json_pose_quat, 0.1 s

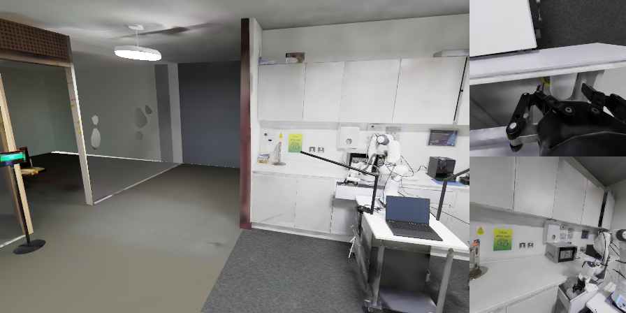R 242 344 -92, 22 6 -97, 11 99 8, 88. Camera -2714 901 913, 94 27 -23, 28 -96 0
{"arm": {"position": [0.242, 0.344, -0.092], "rotation": [0.111, 0.057, 0.991, 0.036], "gripper": 0.088}}

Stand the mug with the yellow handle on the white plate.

{"arm": {"position": [0.245, 0.352, -0.115], "rotation": [0.124, 0.052, 0.991, 0.025]}}
